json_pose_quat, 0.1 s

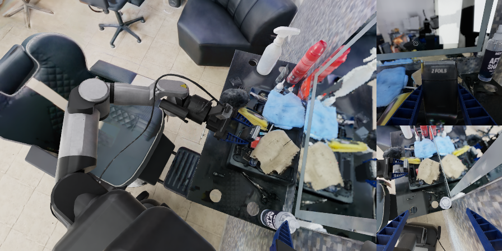R 249 -221 570, 59 6 -80, 14 -99 3, 102. L 457 -26 323, 20 -98 -8, -98 -20 0, 55. Camera 169 3 985, 27 21 -94, 62 -78 0
{"right": {"position": [0.249, -0.221, 0.570], "rotation": [0.009, -0.947, -0.070, -0.314], "gripper": 0.102}, "left": {"position": [0.457, -0.026, 0.323], "rotation": [0.430, 0.569, -0.465, 0.524], "gripper": 0.055}}

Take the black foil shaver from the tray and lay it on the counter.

{"left": {"position": [0.446, -0.019, 0.344], "rotation": [0.435, 0.556, -0.532, 0.468], "gripper": 0.014}}
